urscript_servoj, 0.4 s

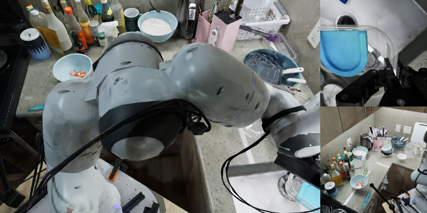R joints -42 20 -12 -111 -5 137 -38, 362 -536 152, -6 -18 -98, 18 97 -19, 13. Camera -38 -272 880, 47 27 -84, 49 -87 0
servoj([-0.7381, 0.3430, -0.2133, -1.9383, -0.0796, 2.3873, -0.6688])
rq_move(219)

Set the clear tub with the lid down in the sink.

servoj([-0.7836, 0.4362, -0.2012, -2.0202, -0.0571, 2.5861, -0.7069])
rq_move(254)
